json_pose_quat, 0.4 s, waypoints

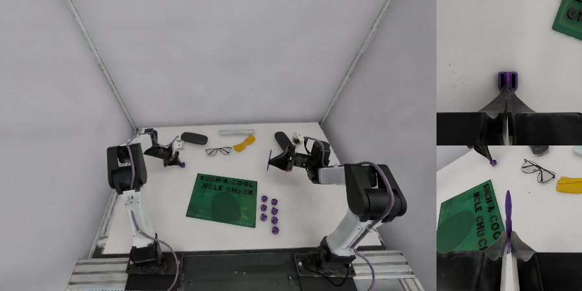R 373 -160 138, 37 92 -10, 87 -38 -32, 6. L 438 274 35, 16 -75 -65, -98 -20 -1, 1. Camera -115 52 825, 64 3 -76, 1 -100 -3
{"right": {"position": [0.373, -0.160, 0.138], "rotation": [0.462, -0.674, -0.311, -0.485], "gripper": 0.006}, "left": {"position": [0.438, 0.274, 0.035], "rotation": [0.263, 0.703, -0.575, 0.327], "gripper": 0.001}}

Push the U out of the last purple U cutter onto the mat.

{"right": {"gripper": 0.000}, "left": {"position": [0.450, 0.275, 0.078], "rotation": [0.248, 0.714, -0.559, 0.341], "gripper": 0.000}}
